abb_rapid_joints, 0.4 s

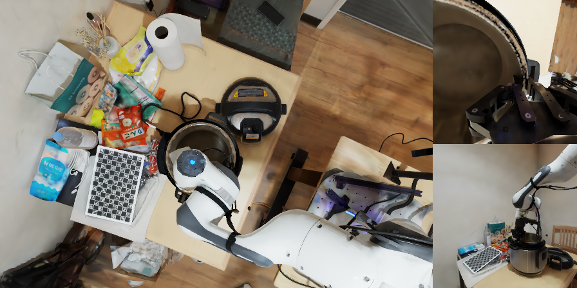R joints 1 19 -1 -111 23 127 -16, 609 70 244, -2 30 -95, -5 95 30, 19. Camera 576 -73 1238, 1 -3 -100, -91 -41 0
MoveAbsJ [1.4,19.0,-0.5,-110.7,23.1,127.1,-16.3], vmax, fine, tool0;
g_MoveTo 18.6;

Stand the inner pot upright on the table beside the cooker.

MoveAbsJ [8.0,13.1,-1.2,-107.3,5.0,121.2,2.4], vmax, fine, tool0;
g_MoveTo 0.2;
